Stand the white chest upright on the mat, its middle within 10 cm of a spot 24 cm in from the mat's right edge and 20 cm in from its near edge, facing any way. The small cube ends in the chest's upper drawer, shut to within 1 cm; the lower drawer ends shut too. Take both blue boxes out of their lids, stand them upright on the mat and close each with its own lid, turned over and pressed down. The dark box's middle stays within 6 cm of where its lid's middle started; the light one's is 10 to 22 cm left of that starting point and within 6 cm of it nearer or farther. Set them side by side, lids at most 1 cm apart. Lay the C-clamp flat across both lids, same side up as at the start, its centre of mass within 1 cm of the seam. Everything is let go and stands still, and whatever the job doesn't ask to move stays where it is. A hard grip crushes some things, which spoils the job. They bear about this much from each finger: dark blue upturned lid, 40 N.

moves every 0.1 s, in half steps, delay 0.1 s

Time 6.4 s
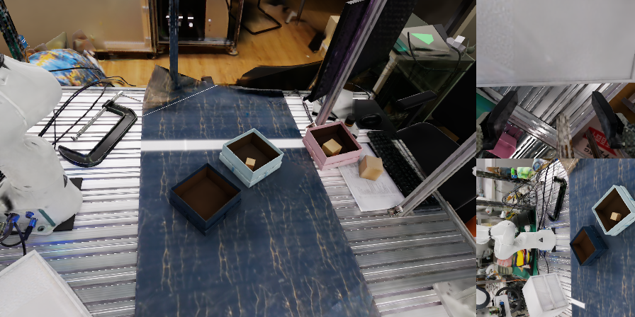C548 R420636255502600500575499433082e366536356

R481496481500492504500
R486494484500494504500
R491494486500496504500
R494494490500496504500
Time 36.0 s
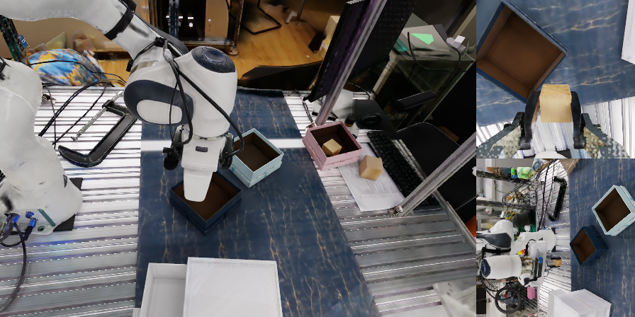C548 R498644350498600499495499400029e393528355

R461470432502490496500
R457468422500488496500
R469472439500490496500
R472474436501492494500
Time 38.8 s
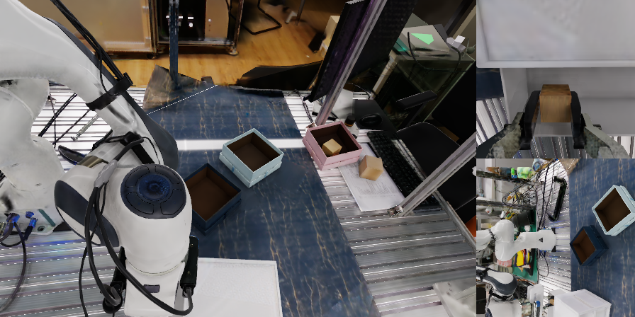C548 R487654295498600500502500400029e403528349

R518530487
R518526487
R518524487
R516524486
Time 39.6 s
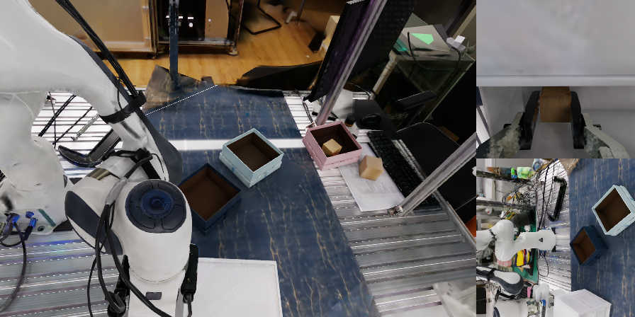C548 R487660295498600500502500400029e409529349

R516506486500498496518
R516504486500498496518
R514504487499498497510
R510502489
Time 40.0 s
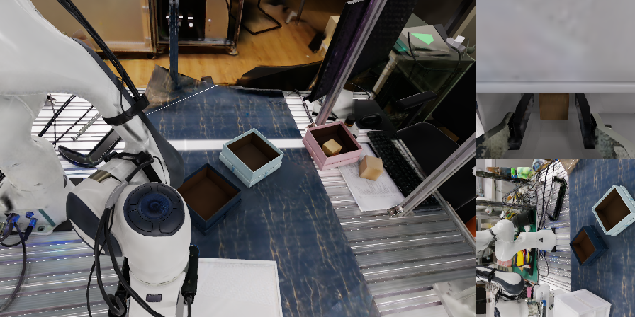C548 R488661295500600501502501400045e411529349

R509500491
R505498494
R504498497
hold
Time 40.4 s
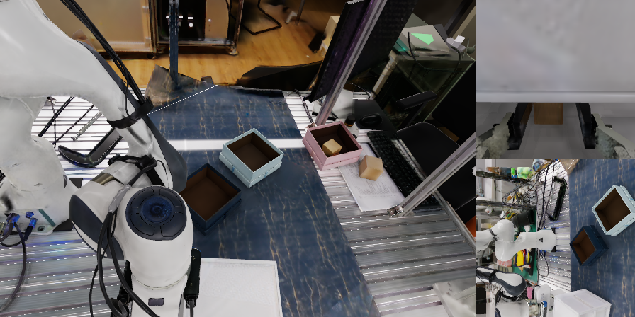C548 R489662294500600500503500400045e413529349

hold
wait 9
R499474502
R499450502
R496408498
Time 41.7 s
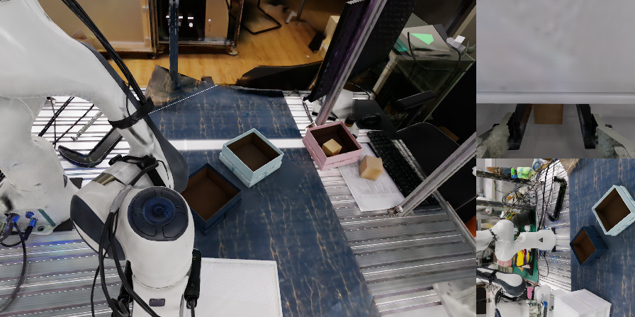C548 R489661294499600500503500400045e412529349

R491374495
R468378483497502496525
R447396472498504495525
R421438461496504495512
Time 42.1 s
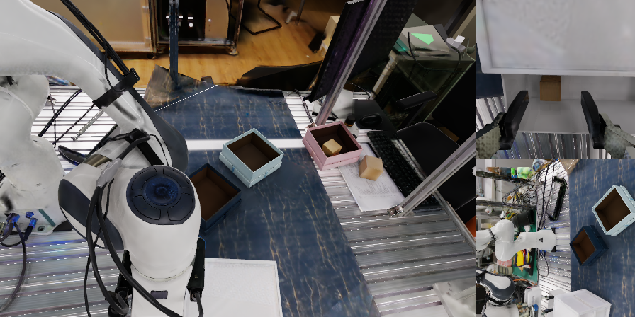C548 R489647293498600502504502400063e402528349

R409470455495504497500
R424494468
R436514476
R445526480
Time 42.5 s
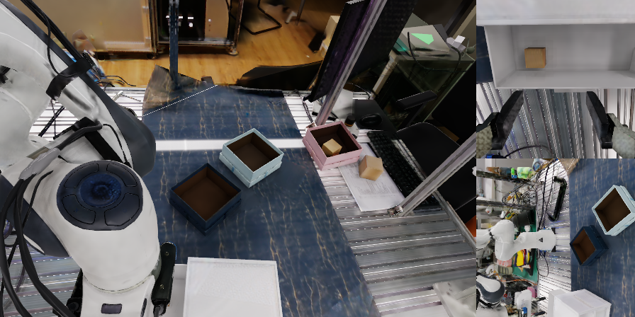C548 R478642287499600502501502400069e391529350

R467538485
R486546488495496497500
R514540491494496499500
R533536492494498499500
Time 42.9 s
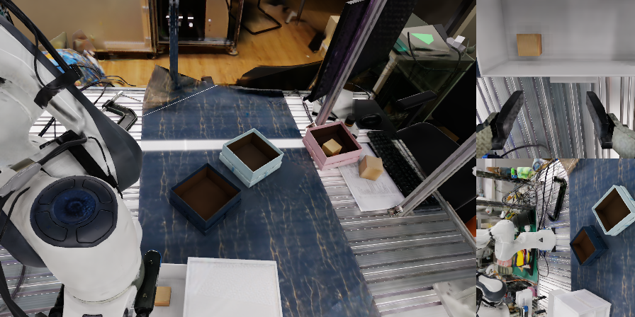C548 R474646286500600502502502400069e390529350

R556526493
R567518492
R574510487
R575506482
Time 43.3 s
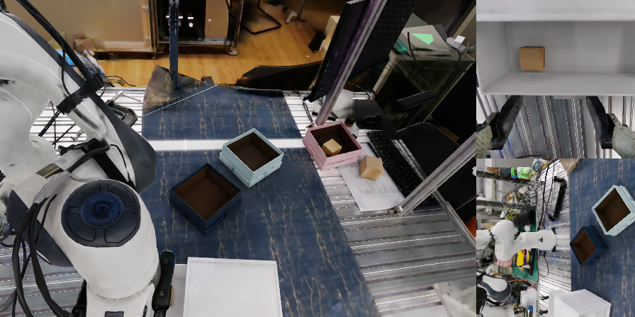C548 R481649287501600502502502400069e397529349

R558506480
R549506480
R541506481
R541504483
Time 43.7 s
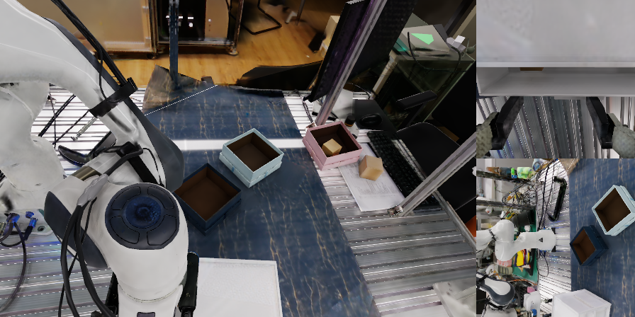C548 R489649287500600502502502400069e405529349

R537502485
R532502485
R530502486
R528502485
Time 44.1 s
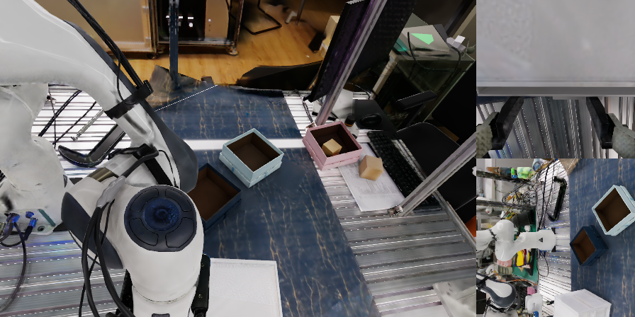C548 R493649287500600502502502400069e410529349

R527504487
R527504487
R520504488
R515504488
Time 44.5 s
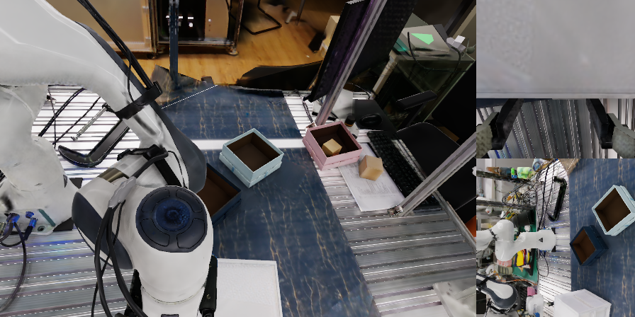C548 R496649287500600502502502400069e412529349

R511504488
R508502488
R508502488
R508502488
R507502490
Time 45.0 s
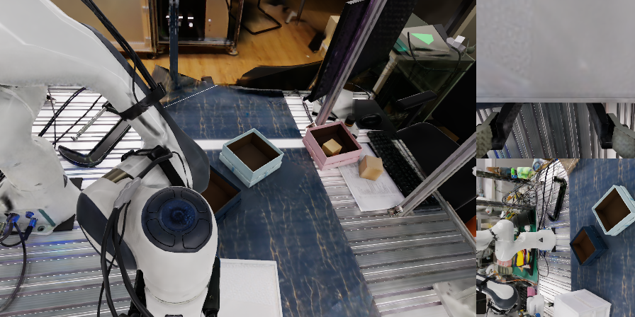C548 R497649286500600501502501400069e414529349

R507502490
R505502494
R505500496
hold
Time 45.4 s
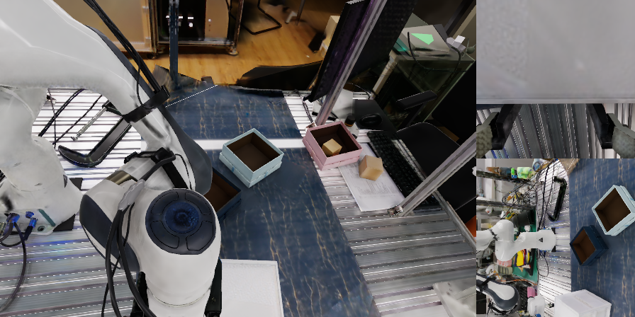C548 R497650285500600500503500400069e415529349

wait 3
R492478503
R485456503
R485434524
R482416547
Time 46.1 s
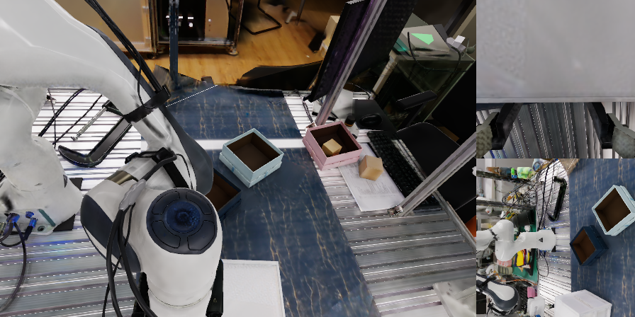C548 R498648285500600500503500400069e414529349

R493428575502500501495
R501448593500502500495
R505472599499502502490
R492492577498502504490
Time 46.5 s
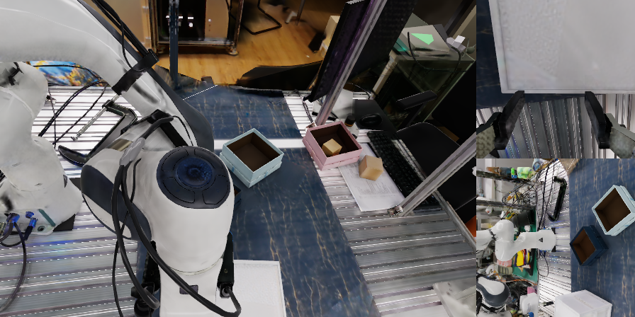C548 R501639294502600501504500400063e407528350

R490504576500502504490
R492506577500502504490
R497504589498502504490
R494500573498502504490
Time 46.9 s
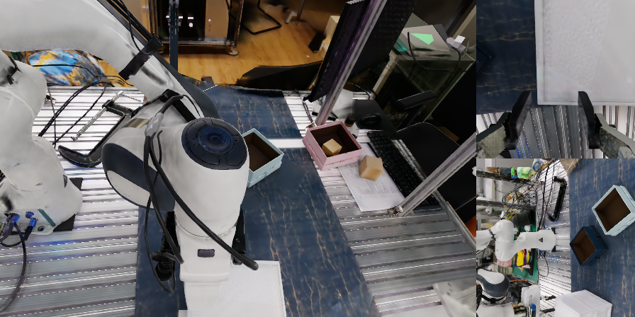C548 R505639305501600501505501400048e405528351

R494504576499498502490
R495506579499496502490
R494508576499496502491
R499516585500490500495
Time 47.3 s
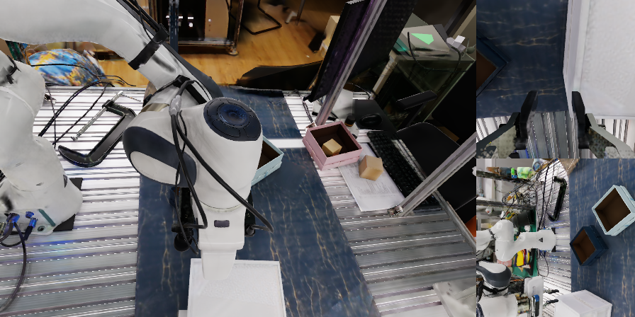C548 R509640316500600500508500400034e406528353

R501524589500484500500
R497524571500486500500
R495534570500478500500
R499544567500470500500
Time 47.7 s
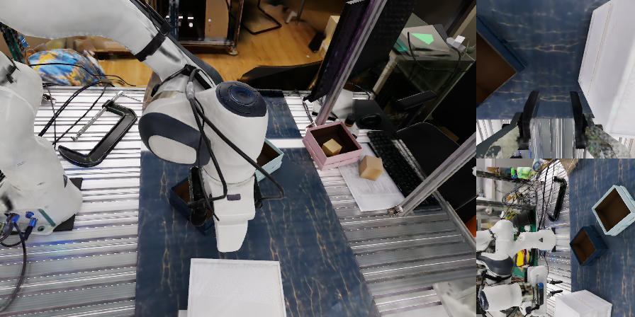C548 R512642328500600500517500401031e407528354

R500558570502458501500
R502566571501452503500
R502570566501450503500
R503572564499448502500
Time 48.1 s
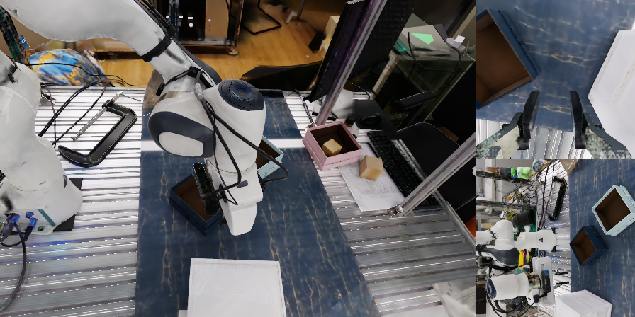C548 R514649338501600500537500407031e411528356

R503570564499448502500
R501568564498448504500
R495550545498462504500
R496544538501472503500
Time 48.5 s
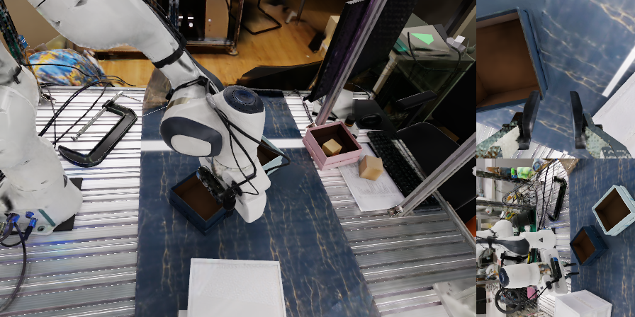C548 R517659348501600500561499421031e419529359

R494538533501478503500
R495534531501480503500
R494530529499482502500
R493522521499488502500
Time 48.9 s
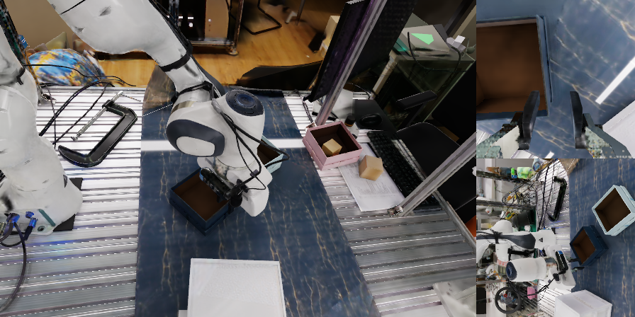C548 R518664353500600500570500429031e424531362

R493518517499492502500
R493516514
R493516514
R494516515
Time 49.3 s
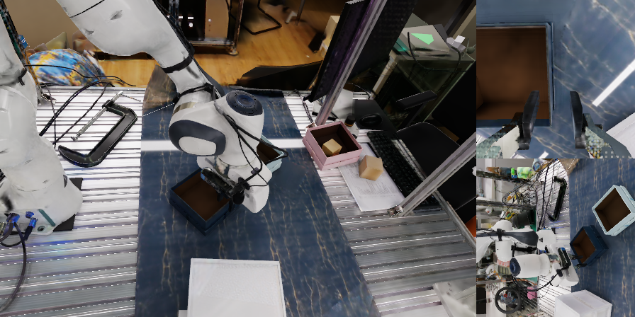C548 R518667356500600499573499432031e427531363

R494516515
R495516513
R494512511
R495508506
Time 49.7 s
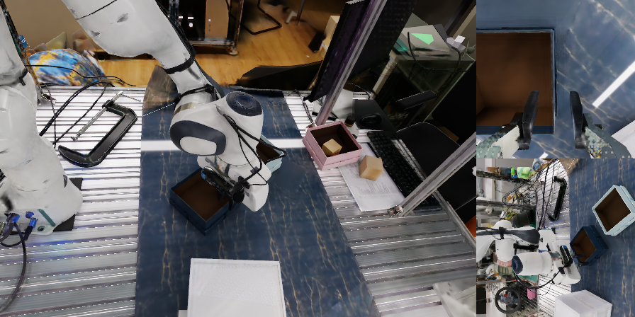C548 R519669358500600500573499432031e428532364

R494506503
R495504502
R493502501
R493502501
R493502501
R494502499
R494500499
R495500497
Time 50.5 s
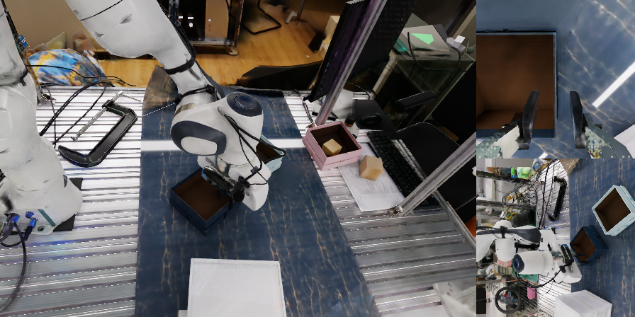C548 R519669359500600499574500432031e429532365

R495500497
R494500499
R496500500
R495500502
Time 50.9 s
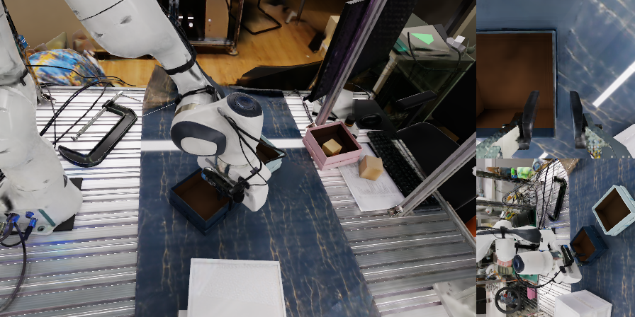C548 R518670359500600499574500432031e429532365

R496498503
R497498501
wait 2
R498510499
R498522499
R500534500
R504540500
R507542499
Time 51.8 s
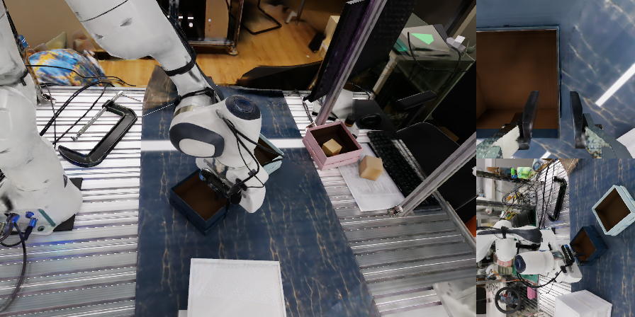C548 R517672359498600500572501431031e430533365

R509538500
R511534501499494497500
R511530501500494496500
R511524501502494496500
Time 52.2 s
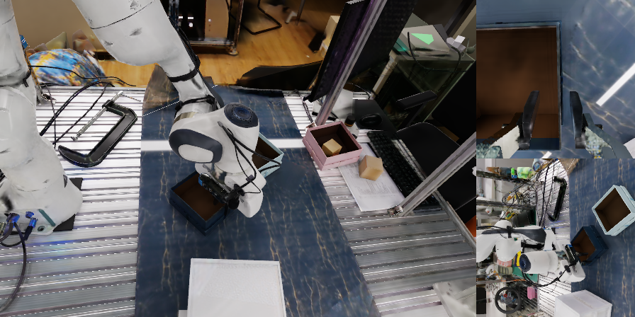C548 R517676359498600500572501431031e433534367

R511518501
R510512498
R511508497
R511506497
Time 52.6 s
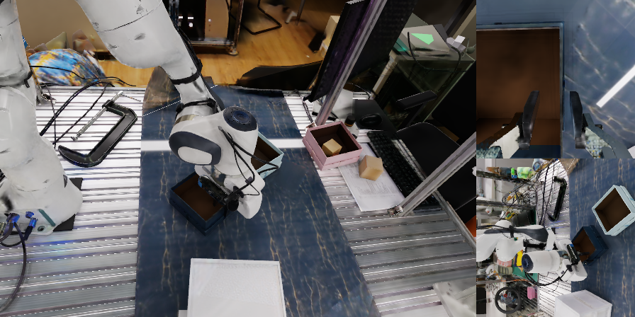C548 R516678359498600500573501431031e435535367

R511504497499496497495
R509506496499498497495
R508504497498498499490
R505504498498498499490
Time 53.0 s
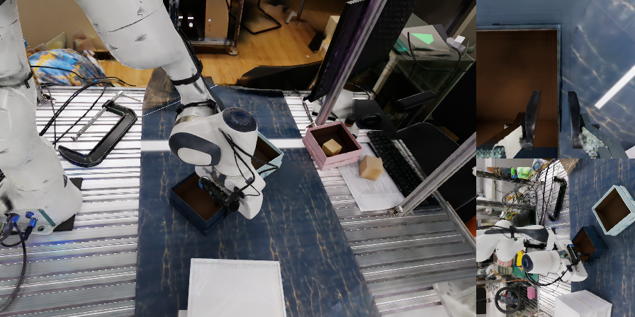C548 R517679359499600500573501432025e436535367

R504502500500500500490
R504498500500500500491
R504498500500500500492
R503498499
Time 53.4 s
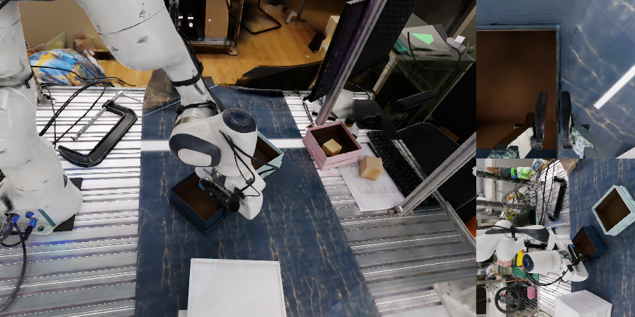C548 R518679359500600500574500432011e436535367

hold
hold
hold
hold
R500500500500500500495
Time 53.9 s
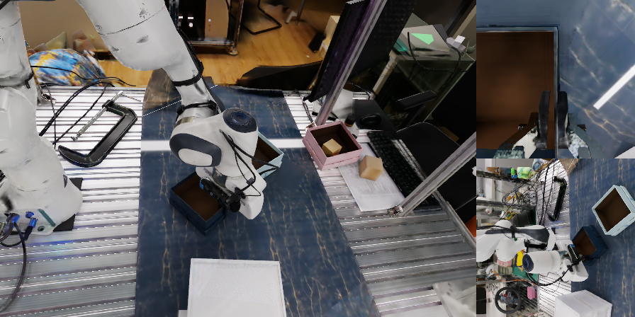C548 R518679359500600500574500432006e436535367

R500500500500500500495
hold
hold
hold
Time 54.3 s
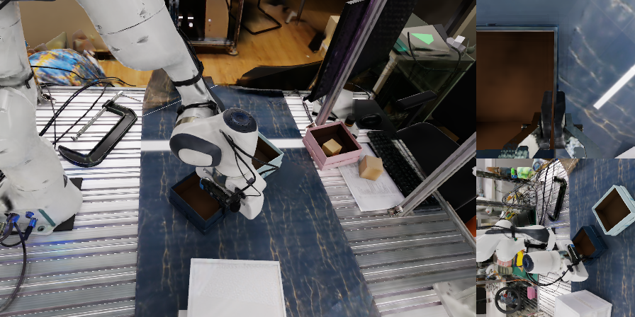C548 R518679359500600500574500433002e436535367

R500494500500500500505
R500488500
R500488500
R498488499
R497488501
R497488501
R497488501
R497488501
R497488501
R496490500
R496490500
R496492498
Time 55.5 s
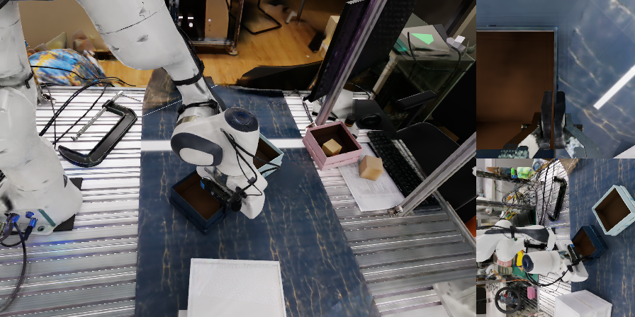C548 R518678359500600500574500433002e436535367

R496494498
R496498500
R496502500
R495504502
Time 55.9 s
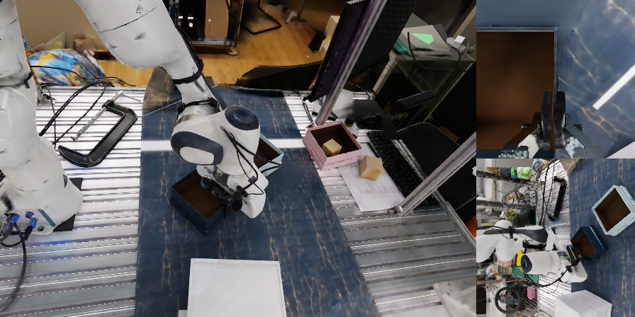C548 R519677359500600500574500433002e435535367

R495504502
R495504502
hold
hold
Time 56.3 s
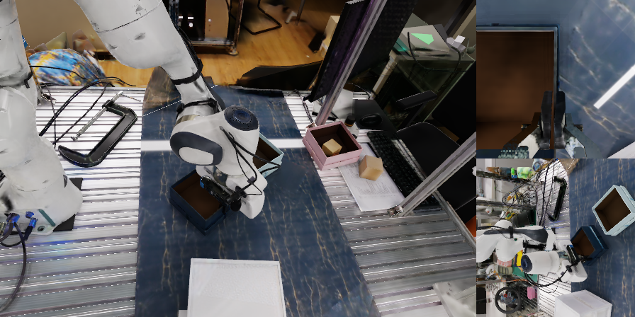C548 R518677359500600500574500432002e435535367

hold
hold
hold
hold
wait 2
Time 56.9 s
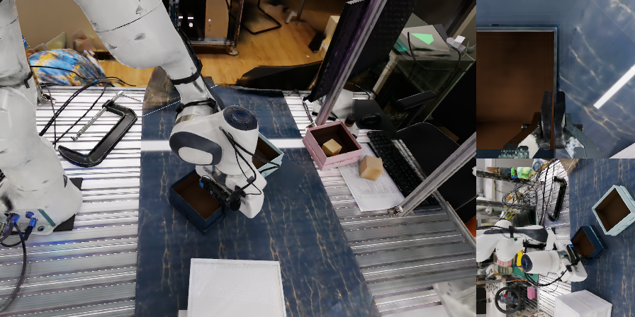C548 R518678359500600500574500433002e435535367

hold
R493498510500506500500
R484498521500512500500
R466498543500524500500
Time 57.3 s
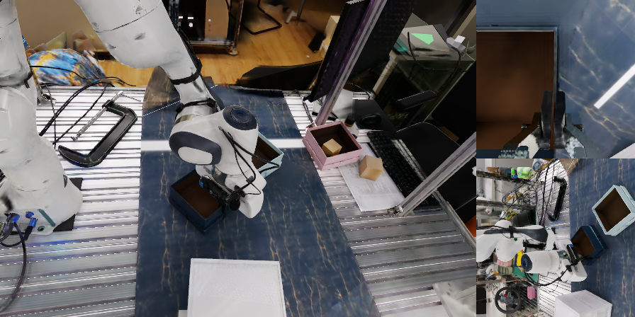C548 R517678359500600500573500431002e434535367

R452498563500532500500
R460498551500526500500
R455496556502528501500
R453496557503532499500
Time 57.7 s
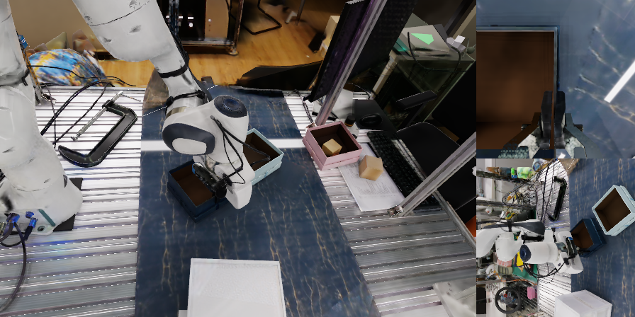C548 R512678367500600499562500422002e431533368

R463496541501526498500
R458496550501526498500
R453496557500530500500
R465496545500524500500
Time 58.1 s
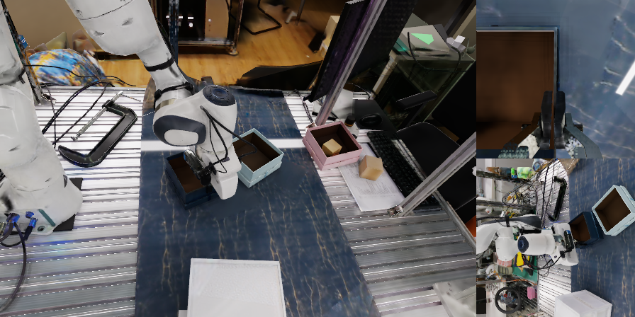C548 R505678375500600499549500413002e427532368

R461496554503528499500
R457496561503532499500
R466496548501524498500
R469496542500518500500
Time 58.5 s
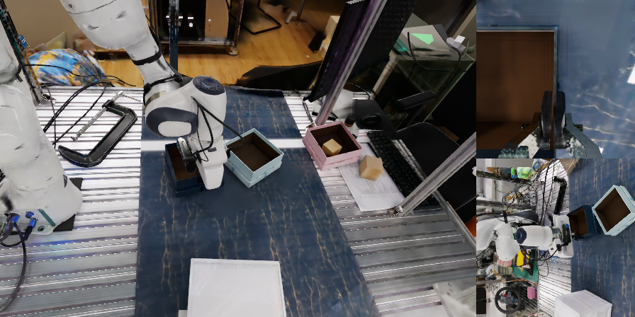C548 R499678383499600500535500406002e424531368

R475496535501516498500
R486496522501512498500
R493496514501508498500
R498480508
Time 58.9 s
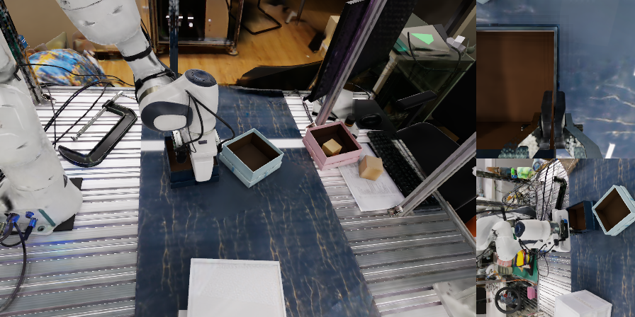C548 R495678388500600500528500404002e422530368

R503466504
R503452504
R499444502
R513442475
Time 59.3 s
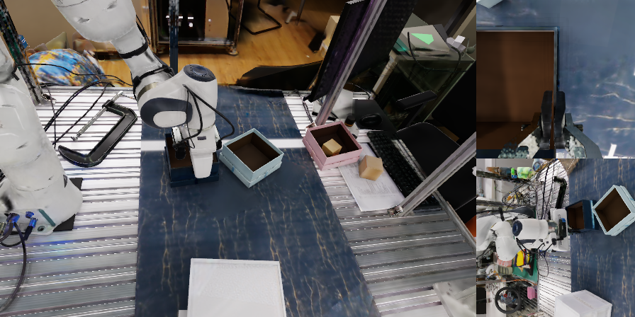C548 R495675389501600500527500404002e419529366

R527444449
R525460448
R536476435
R545488426
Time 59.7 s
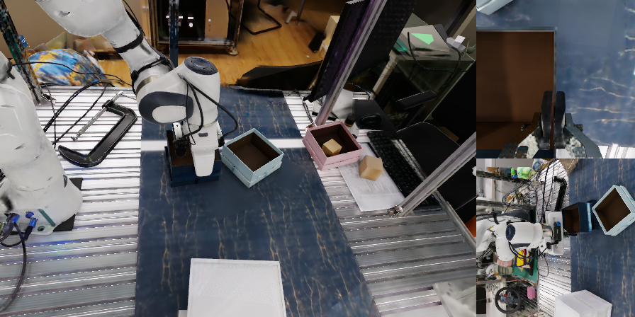C548 R497668384501600501525500403002e413528362

R551494418498494504500
R559498409497494505500
R562504406497496505500
R566510408497496505500
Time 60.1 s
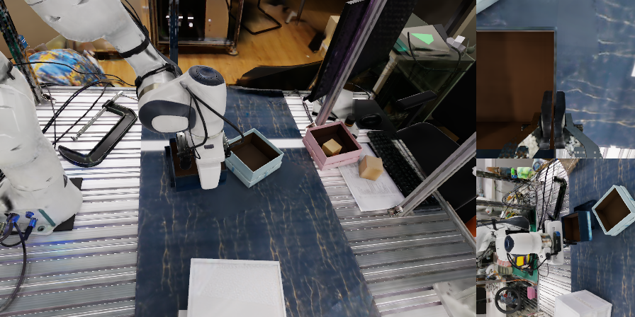C548 R502666373502600501526501403002e413528360

R568514409497498505500
R567516411499498506500
R568518412499498506500
R568520412499498506500
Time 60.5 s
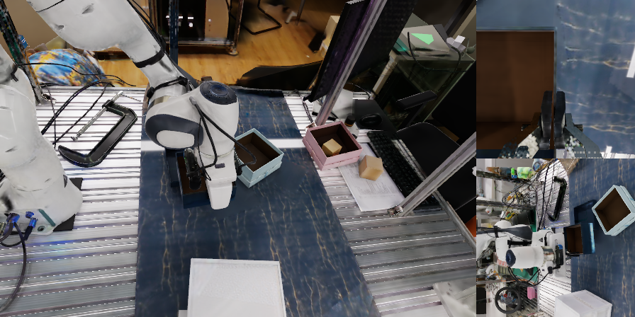C548 R508666360503600501526500403002e418529360

R568524412499498506500
R558524427499496506500
R551536441499496506500
R544544455499496506500
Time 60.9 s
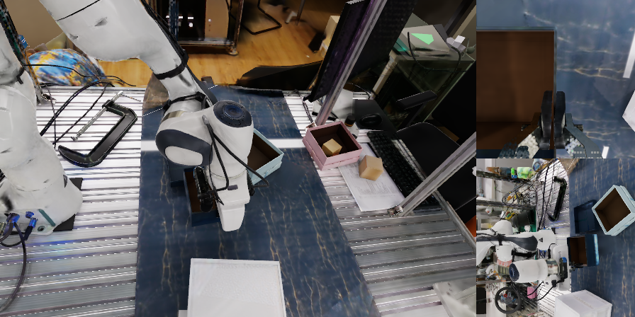C548 R515668348502600500526500403002e425531361

R536542469500498504500
R533544479
R532544487
R529542492
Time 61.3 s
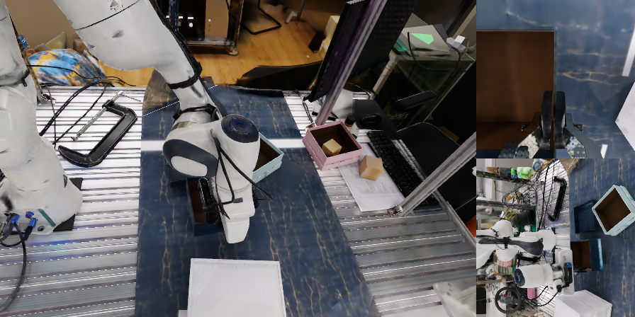C548 R517672344501600500525499403002e431533363

R526540493
R526536493
R526534493
R526534493
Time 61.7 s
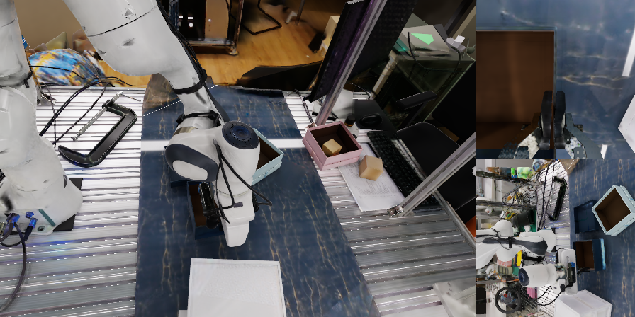C548 R517676344501600499525499403002e435535364

R526534493
R523530494
R523524494
R523520494502496501527
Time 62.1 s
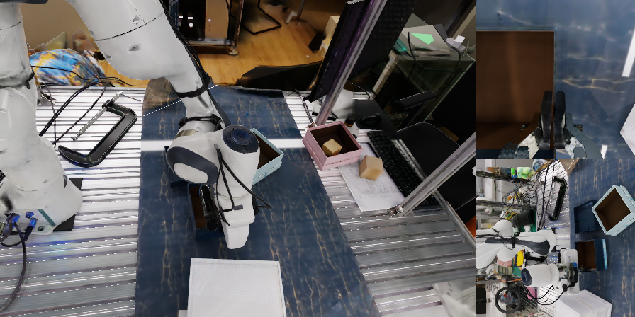C548 R518678344500600499525499403002e437536365

R522516496502496501527
R521516495502496501516
R519518494
R516518495
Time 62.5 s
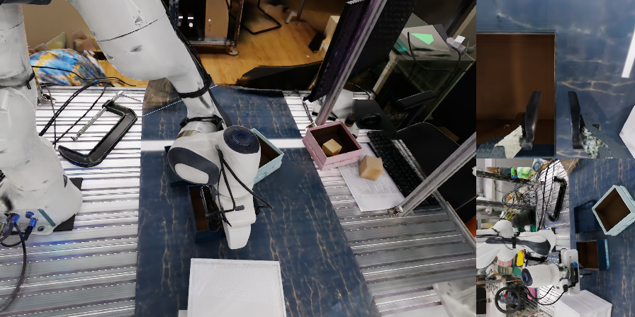C548 R519679344501600499526499403027e438536365

R512516495
R505510498
hold
R499496502
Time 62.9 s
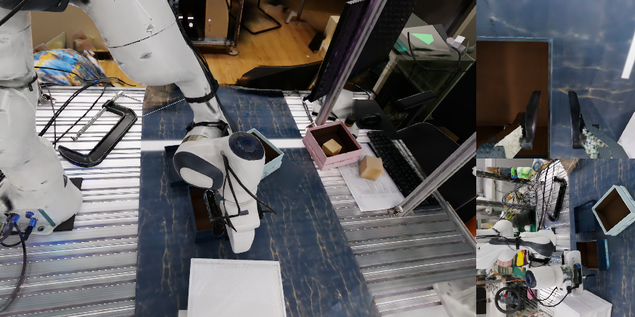C548 R521681343500600499527499404027e441538366

R498492504
R496492503
R496494503
R495494502
R495494502
R495494502
R495494502
R495494502
R495496502
